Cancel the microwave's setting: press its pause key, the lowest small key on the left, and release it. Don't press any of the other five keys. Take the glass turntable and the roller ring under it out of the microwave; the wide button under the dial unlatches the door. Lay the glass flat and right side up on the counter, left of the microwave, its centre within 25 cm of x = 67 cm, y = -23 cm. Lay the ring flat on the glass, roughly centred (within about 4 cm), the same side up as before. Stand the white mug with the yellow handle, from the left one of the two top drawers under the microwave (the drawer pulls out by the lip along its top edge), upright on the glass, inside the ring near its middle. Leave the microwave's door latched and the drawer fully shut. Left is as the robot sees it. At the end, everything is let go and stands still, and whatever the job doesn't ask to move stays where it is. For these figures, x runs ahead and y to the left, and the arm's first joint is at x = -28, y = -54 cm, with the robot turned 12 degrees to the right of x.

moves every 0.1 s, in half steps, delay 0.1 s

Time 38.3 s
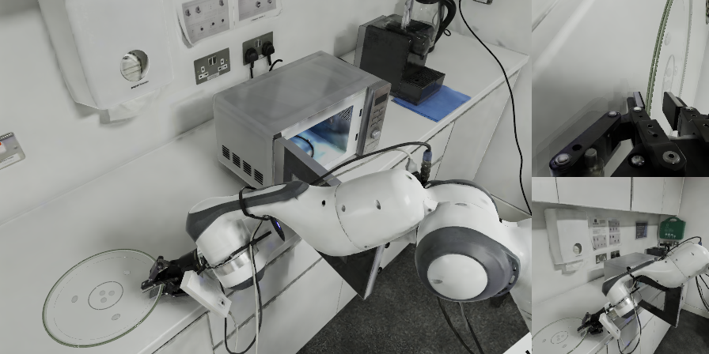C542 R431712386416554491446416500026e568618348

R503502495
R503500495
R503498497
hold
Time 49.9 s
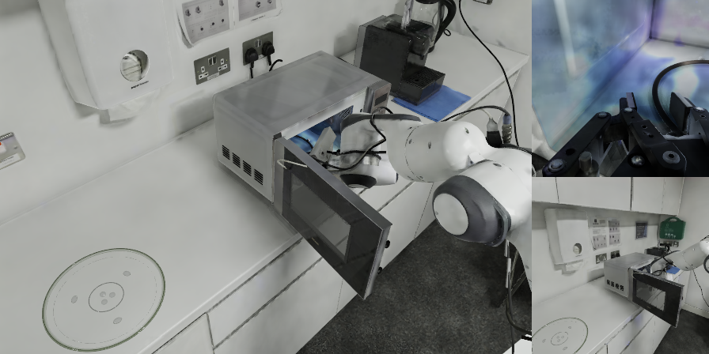C542 R506705488413531537539499592040e592620373

R492544515
R492544515496500495460
R491544513496500495460
R493544512496500495463
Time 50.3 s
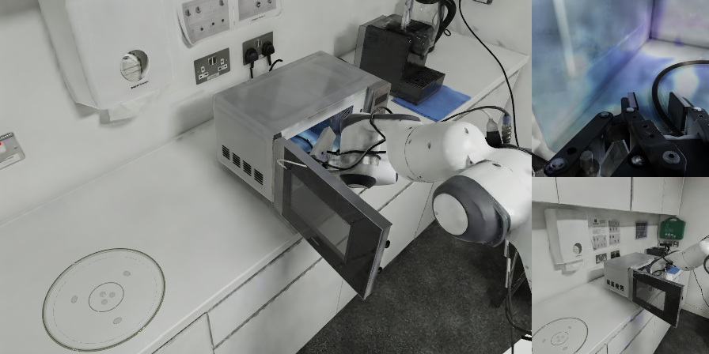C542 R506705489413531537539499592032e592620373

R493544512496500495472
R492544510495500495481
R492544508495500495490
R494546508495500495493
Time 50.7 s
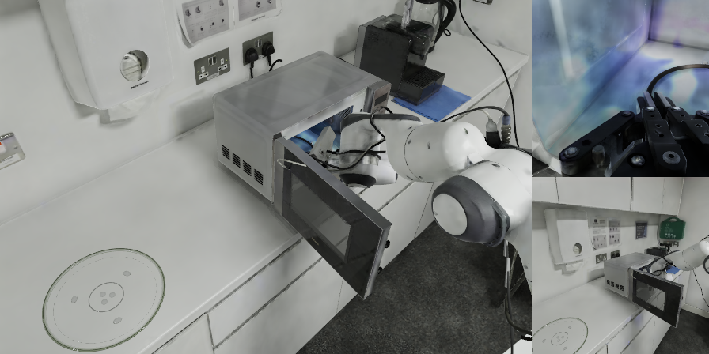C542 R506705489413531538539498592006e592621373

R494546508495500495493
R500500500500500500493
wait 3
R505488496505500505493
R511474493511498509493
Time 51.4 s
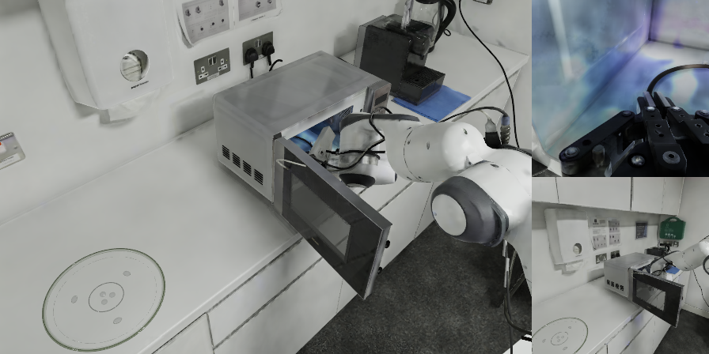C542 R505705489413531538539498592006e592621373

R514462490514498515493
R520450488517496516493
R525442479517496516493
R531438469515496517493
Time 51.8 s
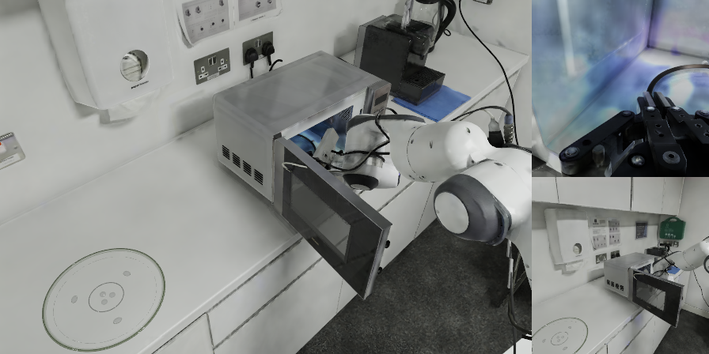C542 R507703489411525538538494592006e594620373

R542440449512498513494
R553444434506498509493
R563444419501500504494
R569440409498500501493
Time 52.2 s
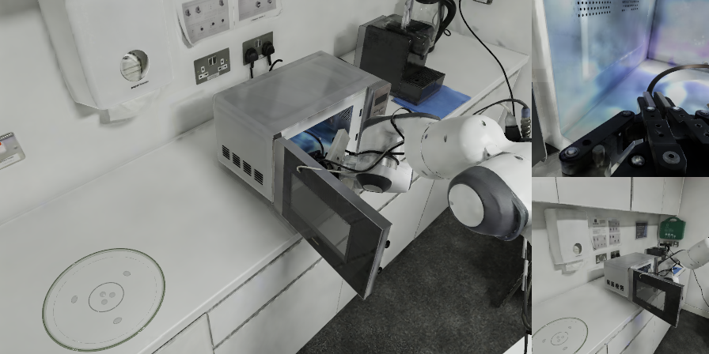C542 R513699484410519538537492592006e598614370

R580430391489498491494
R589424378481496484494
R597412370475498478494
R602402373475502476494
